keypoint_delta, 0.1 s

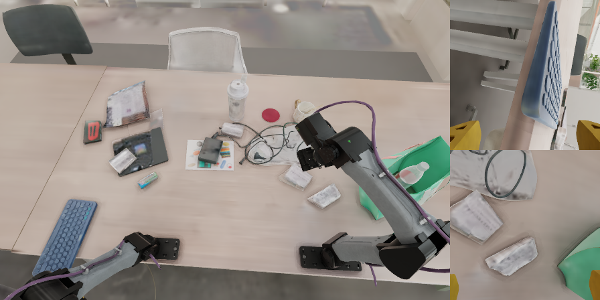R 299 649 381, 31 83 46, 91 -40 10, 82. L -522 894 31, -59 35 72, -23 -94 27, 59. Camera 912, 0 85 53, 100 0 0

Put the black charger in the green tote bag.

R473514509503491524513487501 L500500500499495501500504499
